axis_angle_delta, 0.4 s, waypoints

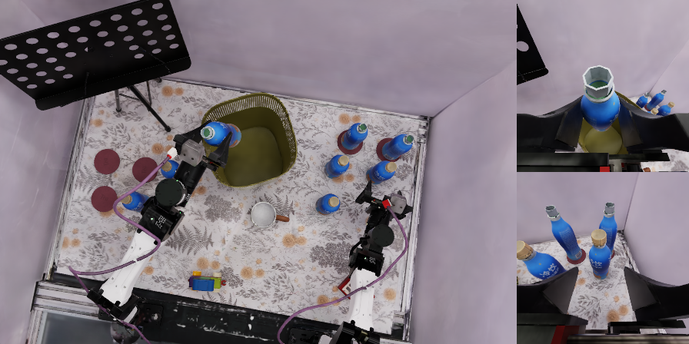R 497 -403 191, 97 -19 -17, -19 -98 0, 87. L 532 74 470, 94 -34 9, -34 -93 10, 52. Camera 300 -60 1547, 14 2 -99, 16 -99 0

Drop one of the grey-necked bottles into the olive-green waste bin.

right position: 0.0 0.0 0.0
left position: 2.8 -3.2 -10.9; rotation: 0.46 0.80 -0.39 16.7; gripper: 1.2
